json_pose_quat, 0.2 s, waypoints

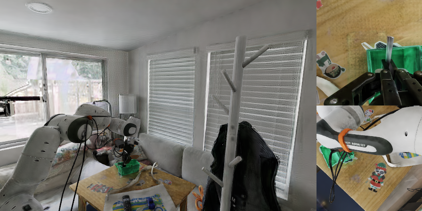R 582 212 54, -23 7 -97, 27 96 0, 6. Camera -36 -735 621, 70 71 -13, 71 -70 2
{"arm": {"position": [0.582, 0.212, 0.054], "rotation": [0.122, -0.136, -0.983, -0.017], "gripper": 0.006}}

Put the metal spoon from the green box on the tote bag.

{"arm": {"position": [0.581, 0.212, 0.066], "rotation": [0.123, -0.137, -0.983, -0.015], "gripper": 0.000}}
